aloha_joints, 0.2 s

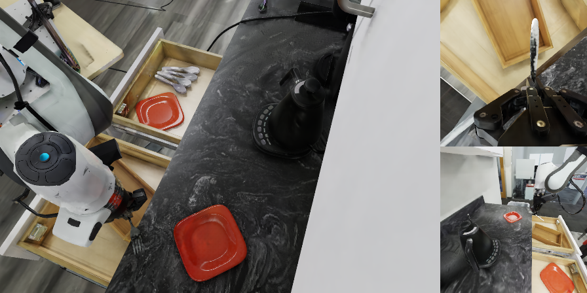R joints -8 31 6 -119 -4 149 24, 575 -13 59, -4 1 -100, 39 92 0, 7. Camera 844 22 714, -30 33 -90, 75 66 -1
[-0.137, 0.545, 0.110, -2.069, -0.077, 2.592, 0.416, 0.08]

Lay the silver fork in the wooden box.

[-0.176, 0.429, 0.143, -2.267, -0.111, 2.703, 0.282, 0.00]
